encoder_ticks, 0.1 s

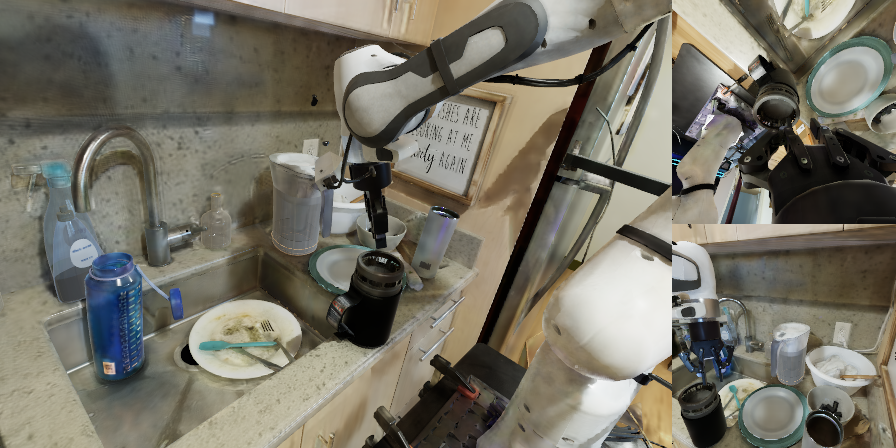R joints -8 -16 7 -141 -12 113 137, 382 -49 369, -20 -20 -96, 73 -68 -1, 38. Camera 30 502 687, 59 -69 -42, -71 -69 13
1962,1863,2130,439,1917,3330,3607,38

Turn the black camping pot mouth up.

1989,1932,2158,564,1916,3176,3538,41
